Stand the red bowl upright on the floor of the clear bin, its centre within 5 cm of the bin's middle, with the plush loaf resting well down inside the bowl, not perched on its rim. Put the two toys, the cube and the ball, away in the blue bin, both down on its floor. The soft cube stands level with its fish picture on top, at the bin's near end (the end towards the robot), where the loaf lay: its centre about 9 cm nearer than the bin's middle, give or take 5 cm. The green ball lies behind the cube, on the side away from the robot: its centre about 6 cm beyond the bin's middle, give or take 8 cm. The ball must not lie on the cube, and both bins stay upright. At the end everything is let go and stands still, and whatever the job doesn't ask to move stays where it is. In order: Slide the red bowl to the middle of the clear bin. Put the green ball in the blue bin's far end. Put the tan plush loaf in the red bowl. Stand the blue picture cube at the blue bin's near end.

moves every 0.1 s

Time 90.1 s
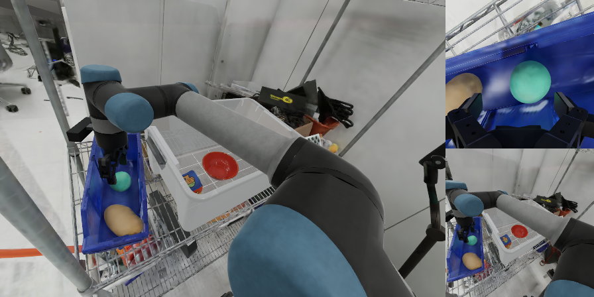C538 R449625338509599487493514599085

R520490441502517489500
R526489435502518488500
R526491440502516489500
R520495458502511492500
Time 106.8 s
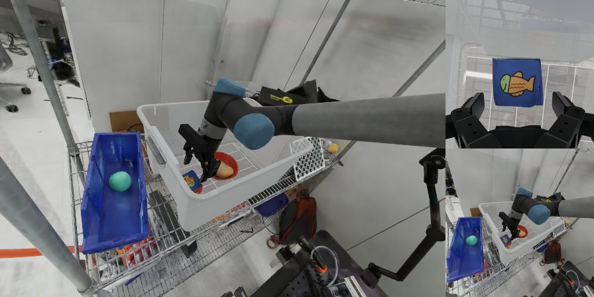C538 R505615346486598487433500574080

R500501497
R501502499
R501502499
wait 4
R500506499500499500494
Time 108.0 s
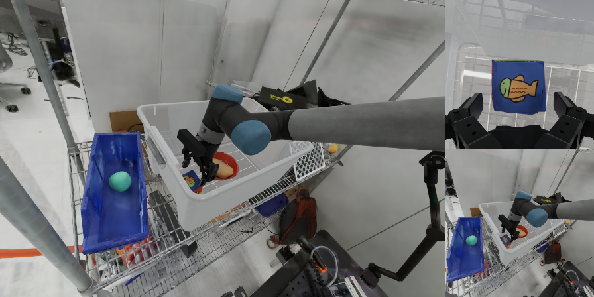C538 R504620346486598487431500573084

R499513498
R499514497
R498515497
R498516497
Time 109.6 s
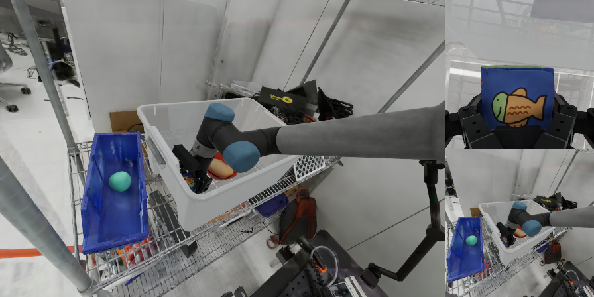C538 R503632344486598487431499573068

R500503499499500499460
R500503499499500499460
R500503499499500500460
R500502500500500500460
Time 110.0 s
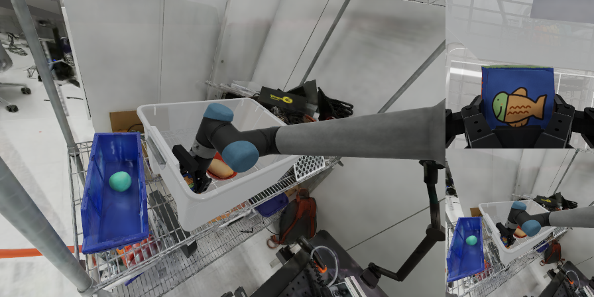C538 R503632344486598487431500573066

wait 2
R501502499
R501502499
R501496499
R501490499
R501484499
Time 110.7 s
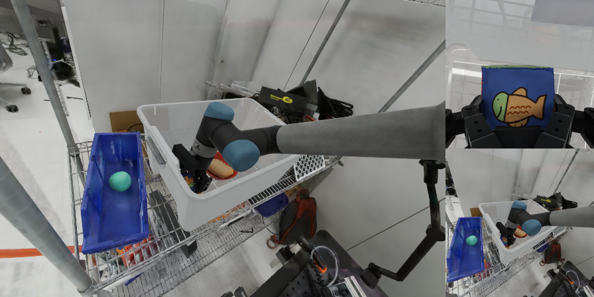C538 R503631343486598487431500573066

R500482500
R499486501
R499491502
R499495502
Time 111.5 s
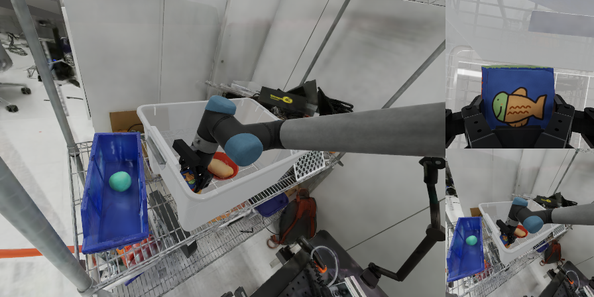C538 R503627344486598487431500573066

hold
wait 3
R498487502500501500490
R493453506500505500490
R489408508500510500490
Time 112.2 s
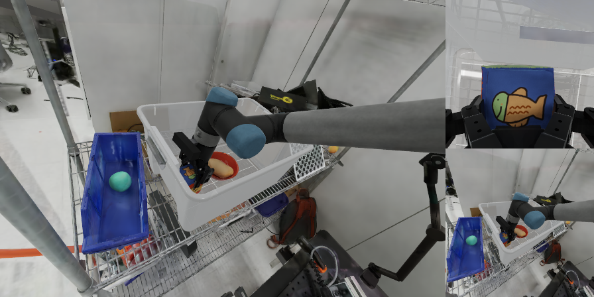C538 R501617345486598487434500575066

R489372504500513500490
R494361495500514500490
R499375487500512500490
R502414487500509501490
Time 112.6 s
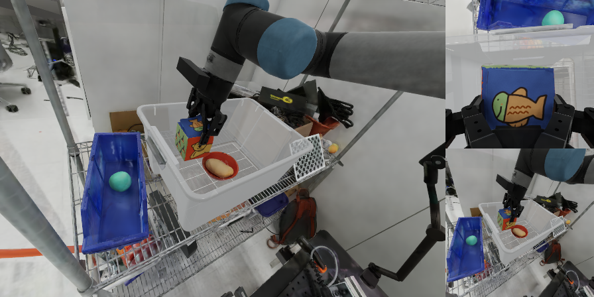C538 R500571343484598490447501585066

R501459492500504501490
R500490497
hold
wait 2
R488501495500501500490
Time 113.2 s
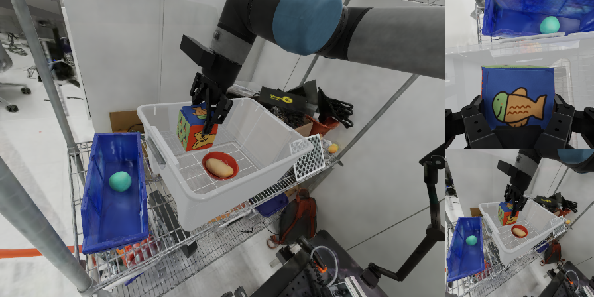C538 R500564342483598490449500586066

R461501481500503500490
R428501462500506499490
R409502446500507499490
R413504442500507500490
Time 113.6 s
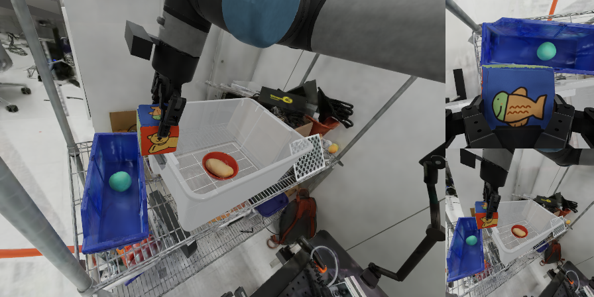C538 R475563328483598491455500589066

R439504455500505500490
R471504478
R492504495
R499504501
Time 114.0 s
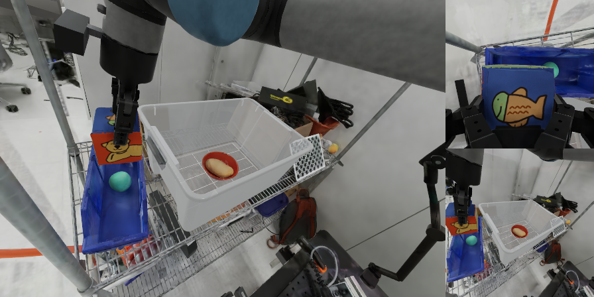C538 R464564320483598492458500591066

R499504501
R499504501
R500504500
R500503500
hold
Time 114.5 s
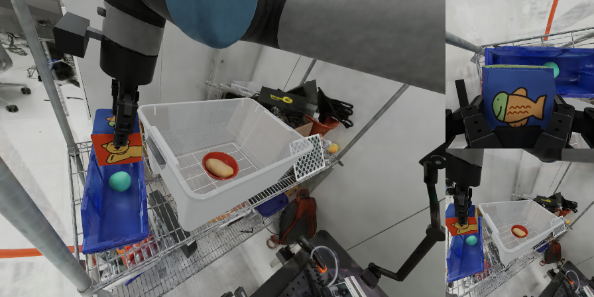C538 R464564320483598492458500591066

hold
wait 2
R498509501
R493532501
R488564500500501500490
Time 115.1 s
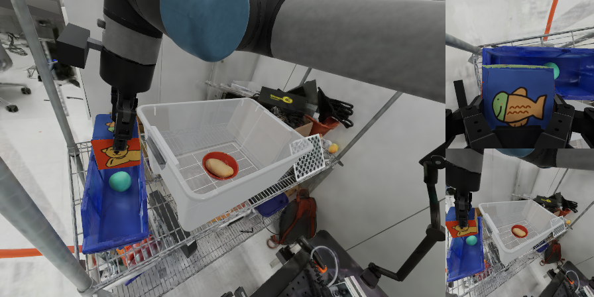C538 R462571320483598492458500591066

R486592497500502500490
R488608492
R493611487499502500490
R499603483
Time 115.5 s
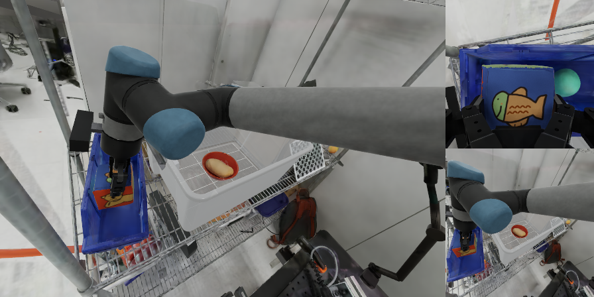C538 R458609318482598492461500592066

R503583483
R503554486500501500490
R502524492
R501507497
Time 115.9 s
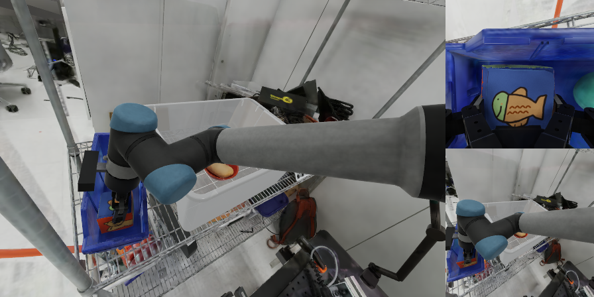C538 R459627314482598493462500592066

hold
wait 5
R500505499
R500510499
R500510500
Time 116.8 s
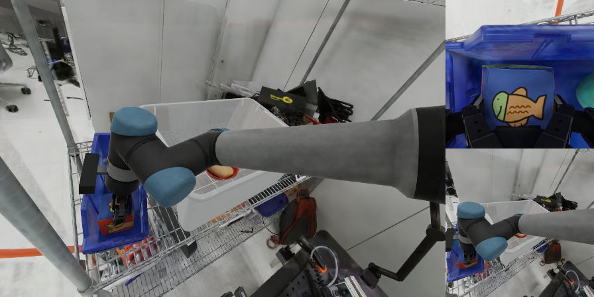C538 R459629313482598493462500592066

R500509500
R500507500
R500507500
R500505500
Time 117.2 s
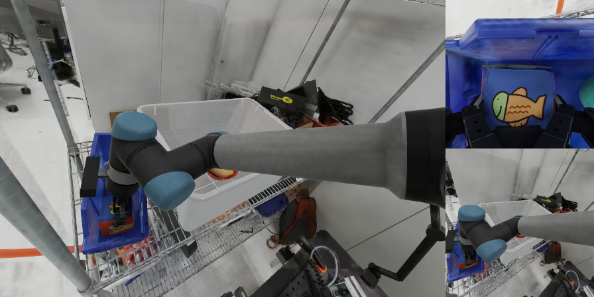C538 R459631313482598492462500592066

R500503500500500500519
R500501500500500500519
R500501500500500500519
R500501500500500500515
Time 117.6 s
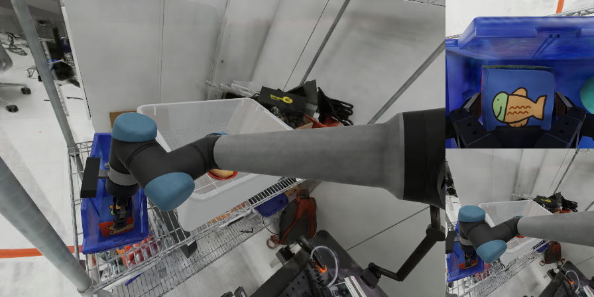C538 R459632313482598493462500592083

hold
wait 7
R501494500
R502488501
R503483501
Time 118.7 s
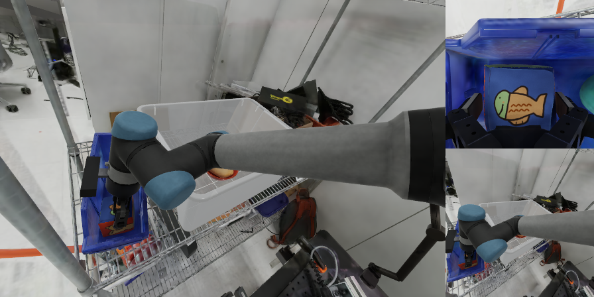C538 R459630313482598492462500592085

R503481502
R503480503
R503480503
R502486503
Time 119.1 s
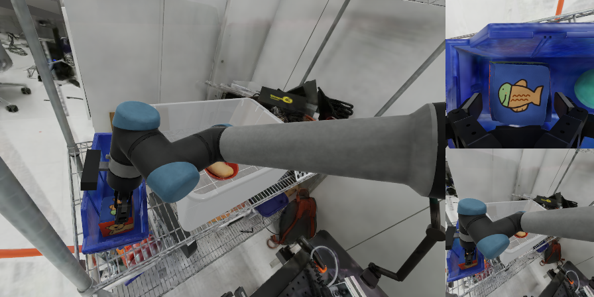C538 R460625313483598492462501592085

R501491502
R500495502
R500495502
R500495502
R499495502
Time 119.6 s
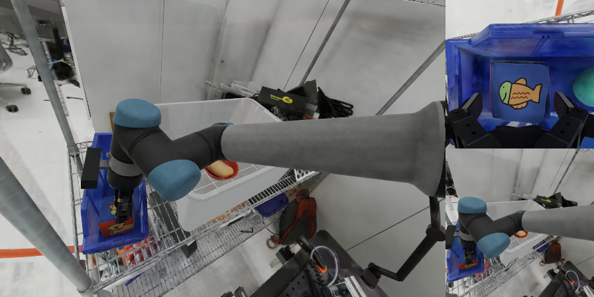C538 R461624314482598492462500592085

R499496501
R500497501
hold
hold
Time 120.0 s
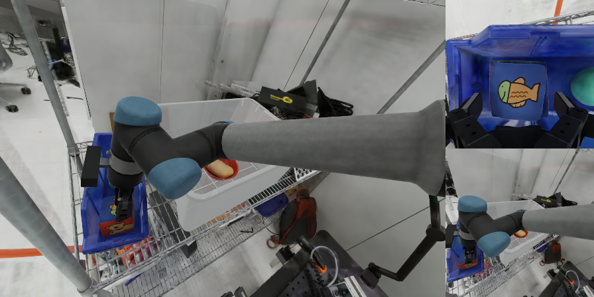C538 R461623314482598493462500592085

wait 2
R497483504
R492444513
R491407520
R494411517
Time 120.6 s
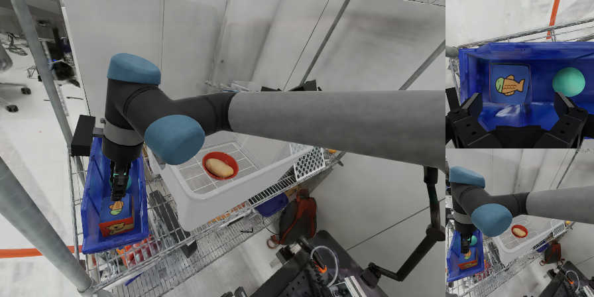C538 R458602318482598492462501592085

R498451509
R499486503
hold
hold
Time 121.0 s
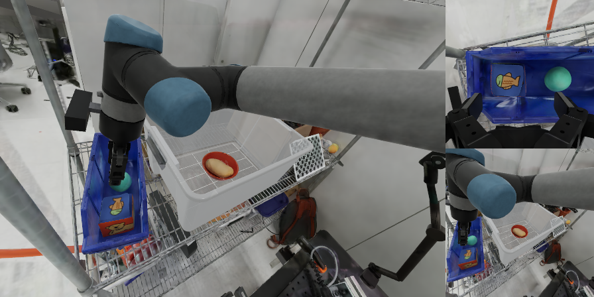C538 R458594320482598492462500592085

hold
hold
hold
hold
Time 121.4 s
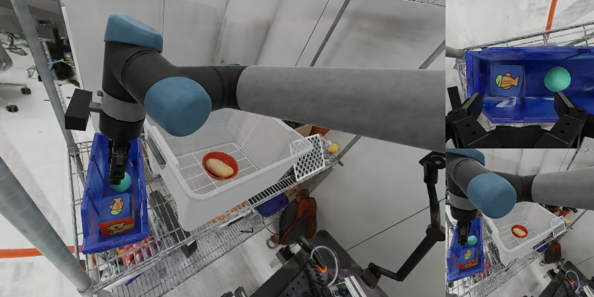C538 R458594320482598492462500592085

hold
hold
hold
hold
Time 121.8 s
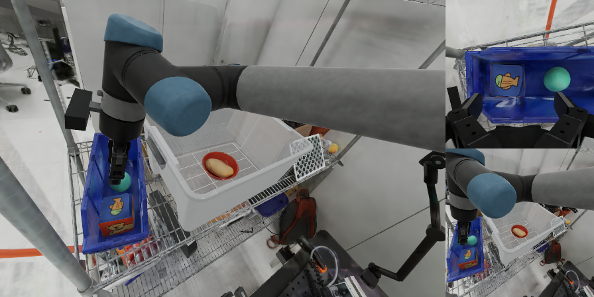C538 R458594320482598493462500592085

hold
hold
hold
hold
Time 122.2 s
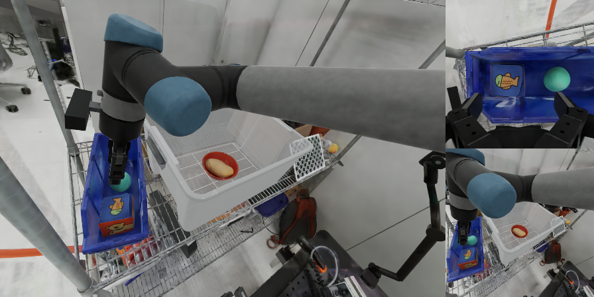C538 R458594320482598493462500592085

done
